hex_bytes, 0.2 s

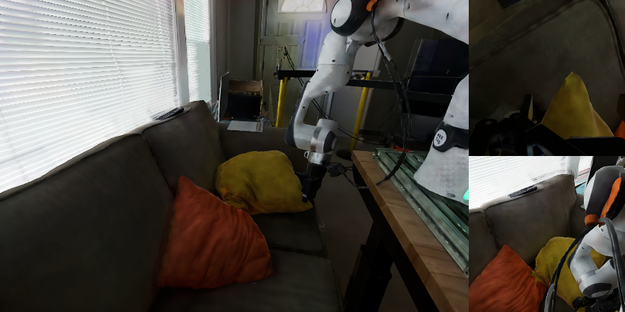R 332 566 825, -14 98 -17, -65 -22 -73, 88. Camera 696, 1 40 91, 100 -2 0

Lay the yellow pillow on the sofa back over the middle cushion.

8027F883F7DF7F97EF009
